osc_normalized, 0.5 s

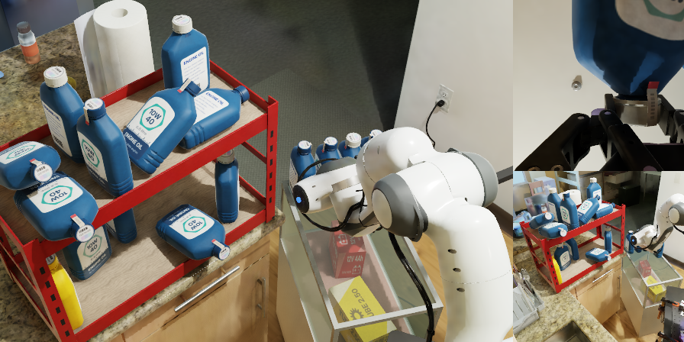R 279 -653 73, -51 -81 -28, 85 -53 0, 42. Camera 198 617 1315, 24 -65 -72, -94 -35 0

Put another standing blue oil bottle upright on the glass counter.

[-0.003, 0.007, -0.004, 0.009, 0.000, 0.012, -0.52]
